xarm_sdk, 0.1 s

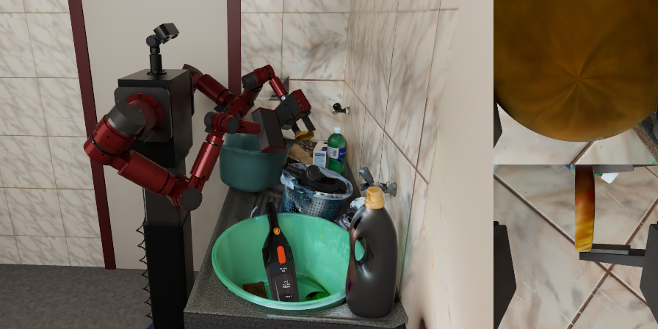R 494 -66 388, 66 69 -29, -28 59 76, 49. L 557 12 374, 54 -37 -76, -50 59 -64, 60. Camera 490 -1494 791, -10 93 -34, 99 10 0
right.set_servo_cartesian([493.7, -66.5, 387.7, 110.7, 35.7, 148.6])
right.set_gripper_position(530)
left.set_servo_cartesian([556.6, 12.5, 374.1, -140.1, 7.6, -133.2])
left.set_gripper_position(651)

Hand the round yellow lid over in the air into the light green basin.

right.set_servo_cartesian([501.7, -56.5, 385.7, 110.6, 35.7, 148.6])
right.set_gripper_position(441)
left.set_servo_cartesian([556.6, 12.6, 374.1, -140.1, 7.6, -133.2])
left.set_gripper_position(219)
